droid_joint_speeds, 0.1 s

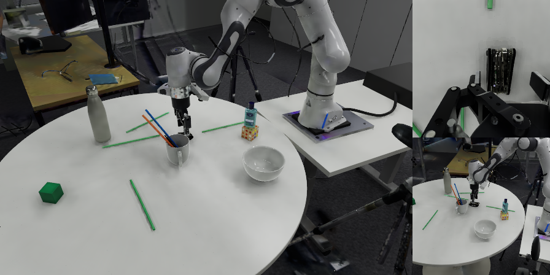R joints -29 32 17 -112 -11 141 -6, 597 -128 56, -2 2 -100, -1 100 2, 74. Camera 940 903 772, -33 -75 -57, -92 40 0

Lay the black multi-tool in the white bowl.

[0.03, 0.11, -0.04, 0.05, -0.06, 0.03, 0.04, 0.16]
